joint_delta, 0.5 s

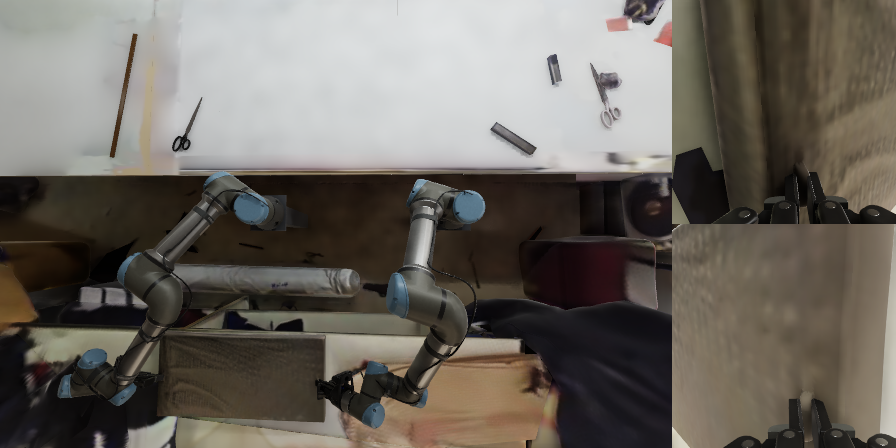R joints 72 -144 -66 -40 48 153, -709 157 73, -1 70 -71, 1 -71 -70, 10. L joints -305 -159 -25 -98 130 -215, -712 849 74, -21 -63 -75, 1 -76 64, 10. Camera -101 -12 1283, 4 8 -100, 0 -100 -8

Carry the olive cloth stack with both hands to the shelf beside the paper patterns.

R500498499499498500491 L500498501498500500491
